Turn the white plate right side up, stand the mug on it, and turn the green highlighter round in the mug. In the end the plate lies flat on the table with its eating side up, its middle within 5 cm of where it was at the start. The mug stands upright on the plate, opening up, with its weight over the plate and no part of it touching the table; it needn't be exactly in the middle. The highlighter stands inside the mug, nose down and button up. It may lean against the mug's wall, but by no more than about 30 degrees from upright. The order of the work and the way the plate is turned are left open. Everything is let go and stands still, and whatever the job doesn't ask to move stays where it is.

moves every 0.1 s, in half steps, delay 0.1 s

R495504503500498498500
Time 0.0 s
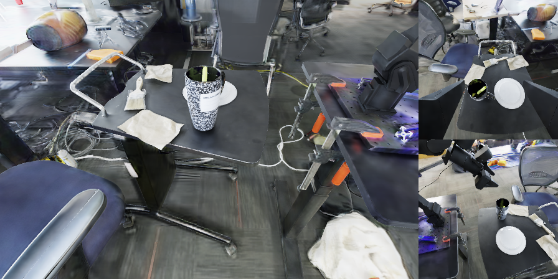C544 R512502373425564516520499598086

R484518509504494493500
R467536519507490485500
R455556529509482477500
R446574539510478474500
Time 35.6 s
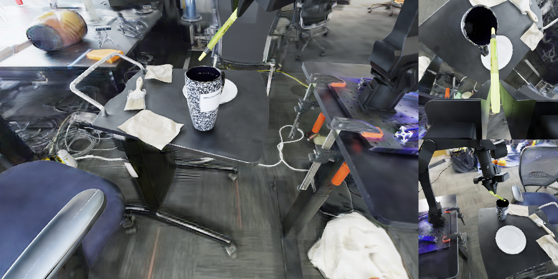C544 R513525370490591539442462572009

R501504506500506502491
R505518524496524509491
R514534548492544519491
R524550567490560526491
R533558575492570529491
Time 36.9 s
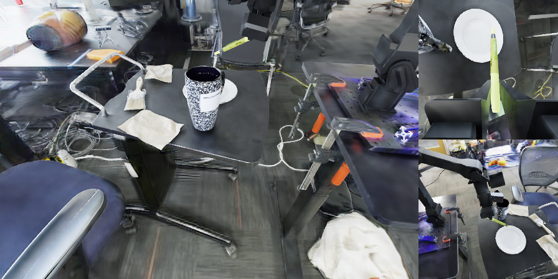C544 R526544393489592539523464591009

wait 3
R500500500495538515491
R500500502491576533491
R500498502487596540491
R500500500487594540491
R498498502492556525491
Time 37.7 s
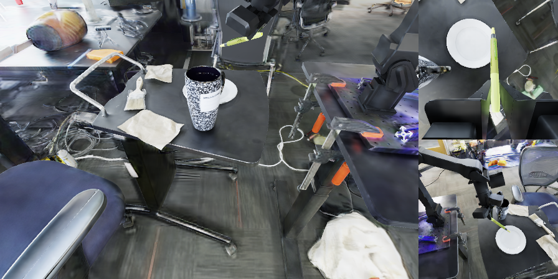C544 R526544393490592539575482563009

R500500500498518508491
hold
hold
hold
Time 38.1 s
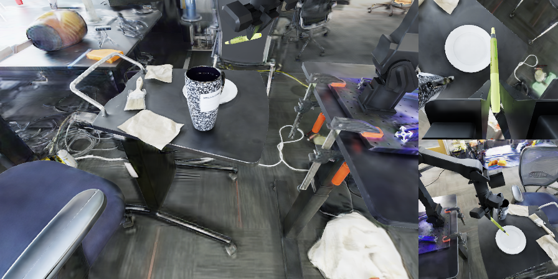C544 R526544393490592539581485557009

R499508506500506502491
R500536518499520504491
R502566535500536508491
R510592547500550510491
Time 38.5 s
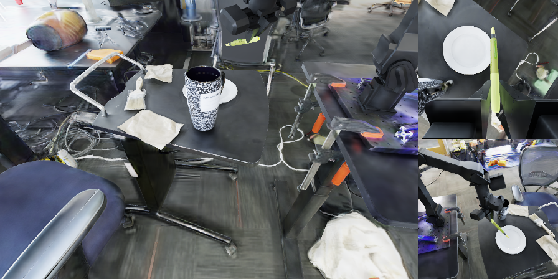C544 R526548395491591539586487550009

R519606551499558512491
R528608549501560515491
R536598541503554513491
R534578530502544511491
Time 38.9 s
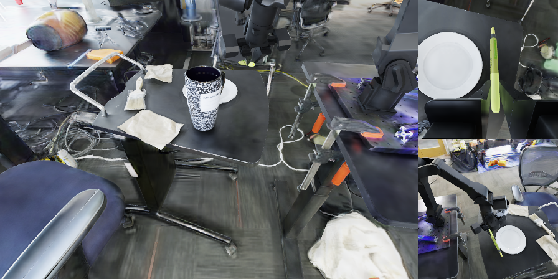C544 R532571405500591543600496508009

R525548518501528506491
R508518508502512502491
hold
hold
